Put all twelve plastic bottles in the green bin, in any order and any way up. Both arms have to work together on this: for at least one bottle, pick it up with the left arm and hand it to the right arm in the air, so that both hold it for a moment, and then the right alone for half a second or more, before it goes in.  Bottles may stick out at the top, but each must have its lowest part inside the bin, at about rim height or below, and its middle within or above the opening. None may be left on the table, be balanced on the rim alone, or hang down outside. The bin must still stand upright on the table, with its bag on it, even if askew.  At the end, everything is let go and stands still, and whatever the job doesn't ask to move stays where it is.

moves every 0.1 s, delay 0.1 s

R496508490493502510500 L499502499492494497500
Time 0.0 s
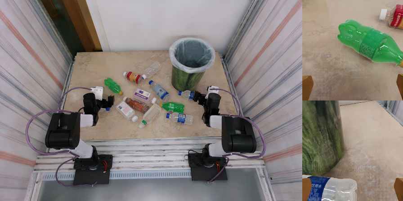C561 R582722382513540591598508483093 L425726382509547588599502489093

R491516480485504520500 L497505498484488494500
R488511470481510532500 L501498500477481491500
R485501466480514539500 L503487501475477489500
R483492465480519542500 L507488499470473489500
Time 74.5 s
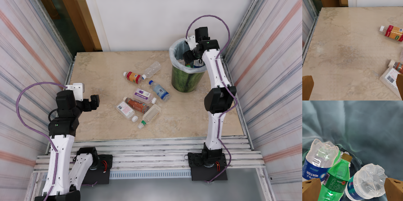C561 R558683425495579561589475539070 L418679351495556583600501506092

R471431433500506505500
R470456432497507497513
R471474434496508490513
R467503432491506483507
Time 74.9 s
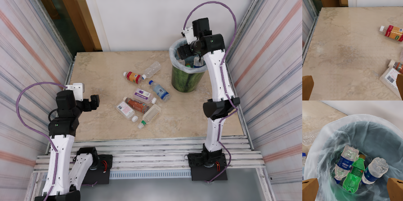C561 R544658407489574567590478539079 L418679351495556583600501506092

R464517432489503478500
R463532435487501477500
R463540442487500477500
R464557450486500475500
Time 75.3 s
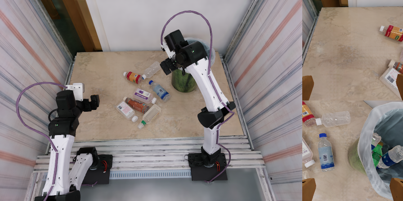C561 R523662386496581559582469548083 L418679351495556583600501506092

R462568458486500474500
R461574461487499475500
R460577463487498476500
R465579465482496481500
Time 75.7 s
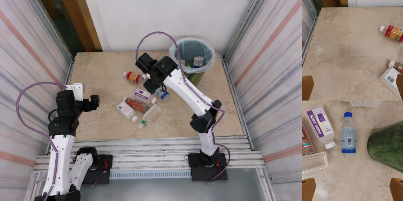C561 R505679370506588548570462561083 L418679351495556583600501506092

R469577468478496486500
R487566499473498496500
R501557527470499505500
R518545558474503515500
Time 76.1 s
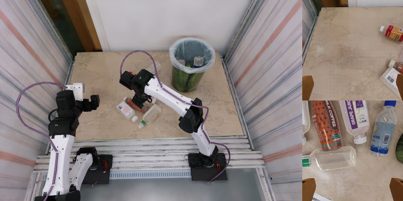C561 R492700363509595530563471573083 L418679351495556583600501506092

R530538575478504520500
R531532581489503522500
R522528583499502523500
R520533548498502511500
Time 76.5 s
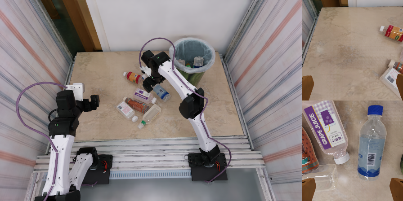C561 R505708391491598516574496567083 L418679351495556583600501506092

R517535518496503501500
R508531498494501496500
R504524492494500496500
R501508497498500498500
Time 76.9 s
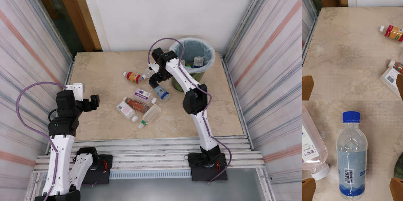C561 R511717399487598514577501564083 L418679351495556583600501506092

R501506497
R502506495497500498500
R502506495497500497500
R502506495497500497500
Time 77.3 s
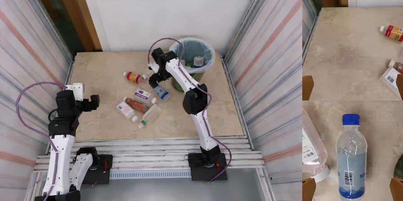C561 R511717400486598515577501564083 L418679351495556583600501506092

R503506495497500497500
R503506496497500498500
R504505498498501498500
R504505498
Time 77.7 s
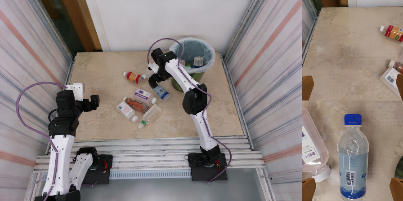C561 R510717399486598515576501564083 L418679351495556583600501506092

R503505499
R502505499
R502504500
R501504500
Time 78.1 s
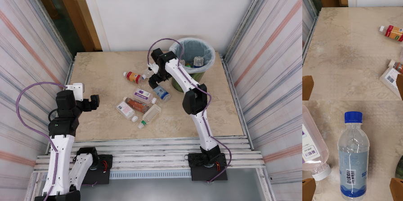C561 R511717399487598514577501564083 L418679351495556583600501506092

R501504500
R501502501
hold
hold
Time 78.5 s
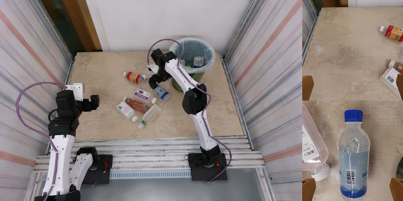C561 R511718398487598513577501564083 L418679351495556583600501506092

R495514508503499501500
R489528515505499503500
R487550515504498502500
R484560517504498502500
R484554515504498502500
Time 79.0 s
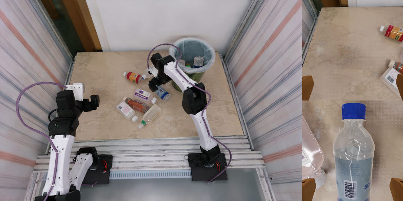C561 R511728399489599511577502564083 L418679351495556583600501506092

R485544512503498502500
R488530508503498502500
R490523506503499502500
R492515504503499501460
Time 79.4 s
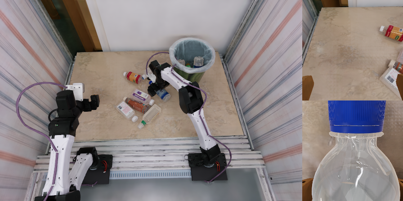C561 R509743400489599509576502565083 L418679351495556583600501506092

R493510503502499501460
R493509501501499502460
R494509501501499501460
R494509501501499501460
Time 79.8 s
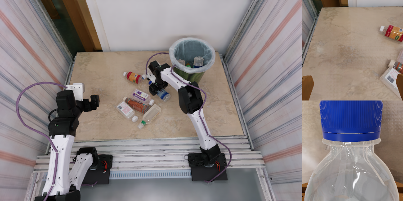C561 R509744401490599511576501565056 L418679351495556583600501506092

R494509501501499501460
R500486495500499497490
R506464489499499493490
R504433483507499485490
R502406481516499479490
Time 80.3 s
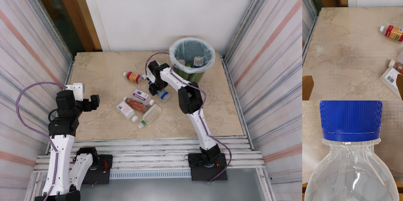C561 R508741400492599511576498565056 L418679351495556583600501506092

R495395470524495475490
R489384462530491475490
R491379458534488477490 L507498518502502503500
R496381458535487479490 L514496535505505506500
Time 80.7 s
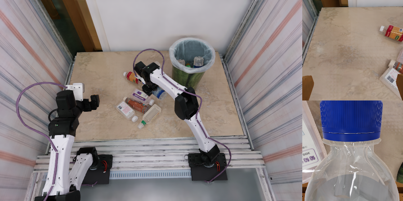C561 R499721390512595530564470570056 L418679351495556583600501505092

R508385464533486481490 L532500552504511509500
R517387471530485482490 L544504561503514511500
R535387491526487488490 L556509564502517512500
R550384509523490493490 L560509565502518513500
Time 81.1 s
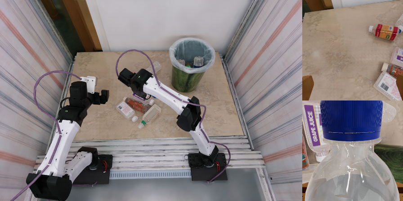C561 R492694376516580558544442569056 L430684365504559581599507489092

R558386528520493502490 L562512563502517513500
R559391537519493507490 L563513562503517513500
R557398543520493511490 L563518560502517513500
R548402545522492514490 L562523558501518513500
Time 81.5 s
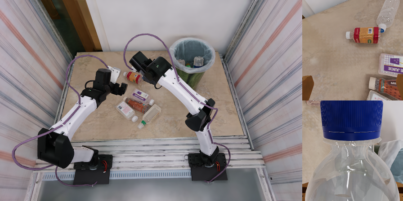C561 R507669385513570570539432562056 L452693384515564575593517467092

R542407548524492520490 L563526556501518513500
R542410549526493524490 L564529554501518512500
R545442554519497531490 L565532551501519512500
R547463558514500539490 L565536549500519512500
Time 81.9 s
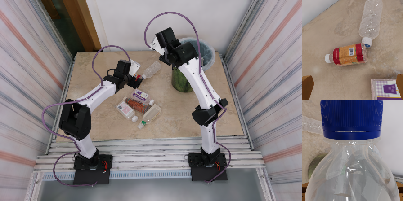C561 R523653403503561579550431552056 L473702403521567571582527450092

R550482553509504543490 L559542544500517511500
R552494546506508545490 L554548539499515510500
R541494529505508533490 L528546524496509508500
R532488516505507521490 L506540514494503506500
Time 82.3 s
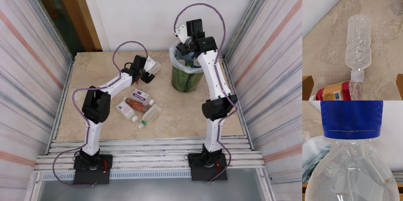C561 R547660421495563578577453543056 L492713419526567570572535440092

R513476507508502512490 L494527503493500505500
R499475503509499508490 L496517500495500503500
R496475503509498506490 L496514500496500503500
R497475502509498505490 L496518498495500503500
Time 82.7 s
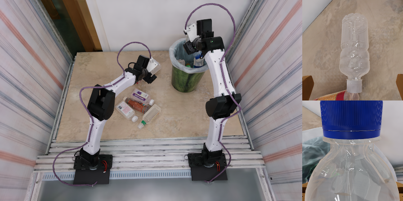C561 R553662424493564577584462539056 L494717421526568568570536438092

R498472501509498504490 L495518498495500503500
R498473501509498504490 L495518498495500503500
R498474500508499503490 L496517499496500503500
R499476499507499502490 L496513499497500502500
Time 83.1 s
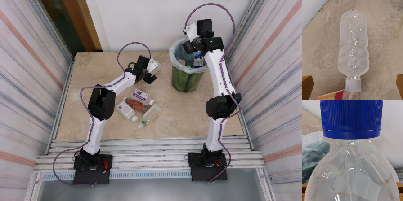C561 R552661424491562578584463539056 L494719421525570567569536437092

R501479497506500502490 L497506500
R501481496505500501490
R502483496504501501490 L500498501
R502488496 L501498500
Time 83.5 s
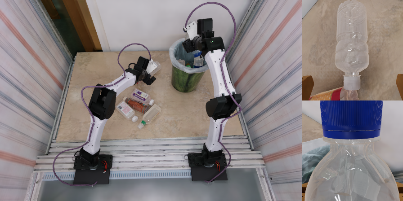C561 R552658425489559580585463538056 L492721421523572565569535437092

R502494498 L502498500
L502498500
R502502500 L502498500
R502502500 L502498500
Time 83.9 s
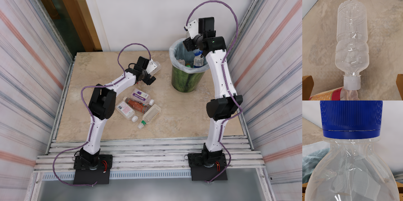C561 R552655424489557582585463537056 L492721421523572565569535437092

R502502500 L501498500
R502502500 L501498500
R501503500 L501498500
R501503500 L502498500
R501504500 L501498500
R501504500 L501498500
R501504500 L501498500
R498523505493499501490 L504504512501501499500
R496542509488498503490 L506511524502502498500
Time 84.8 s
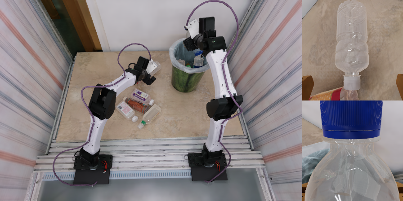C561 R552655424489556582585463537056 L493721421524572566569535437092

R496569511480498504490 L507525532502502498500
R495595512472498504490 L503543533
R497612506467497500490 L500548526496501501500
R499614498466496496490 L501544521496501502500
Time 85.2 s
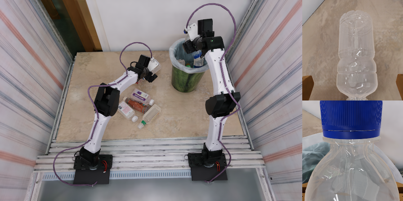C561 R553667427488566574586470541056 L496727430526570567569535436092

R500592494472495493490 L500535513496501502500
R500575493478494491490 L499531507495500503500
R498559495483494491490 L497525502495500503460
R496546497488495491490 L495521499495500502460
